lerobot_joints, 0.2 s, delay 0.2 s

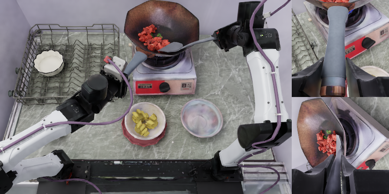R joints 4 92 111 -61 5 67, 410 -259 350, 75 -3 -66, -60 -43 -67, 12. L joints -46 61 47 0 -18 -4, 287 74 259, 86 -46 -22, -47 -88 -1, 35. Camera -179 23 956, 48 -4 -87, -1 -100 4
{"right_j1.pos": 3.5, "right_j2.pos": 91.8, "right_j3.pos": 111.3, "right_j4.pos": -61.3, "right_j5.pos": 4.9, "right_j6.pos": 66.7, "right_grip.pos": 14, "left_j1.pos": -46.1, "left_j2.pos": 60.7, "left_j3.pos": 46.9, "left_j4.pos": -0.2, "left_j5.pos": -17.6, "left_j6.pos": -4.0, "left_grip.pos": 39}

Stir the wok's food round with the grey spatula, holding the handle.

{"right_j1.pos": 4.2, "right_j2.pos": 90.5, "right_j3.pos": 109.9, "right_j4.pos": -60.2, "right_j5.pos": 6.2, "right_j6.pos": 65.1, "right_grip.pos": 0, "left_j1.pos": -46.0, "left_j2.pos": 60.9, "left_j3.pos": 47.3, "left_j4.pos": 2.0, "left_j5.pos": -17.6, "left_j6.pos": -3.2, "left_grip.pos": 0}
